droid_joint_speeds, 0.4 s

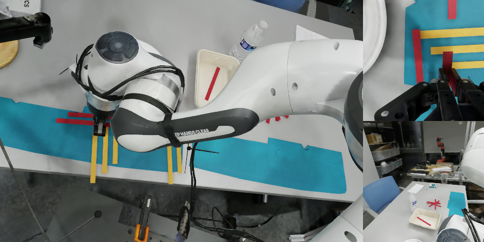R joints -26 57 55 -130 -80 136 -17, 371 297 59, -1 -1 -100, -96 -29 1, 11. Camera 53 246 865, 45 -17 -88, 27 -91 31

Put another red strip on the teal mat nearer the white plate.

[0.08, 0.11, -0.09, 0.08, -0.12, 0.02, 0.05, 1.00]
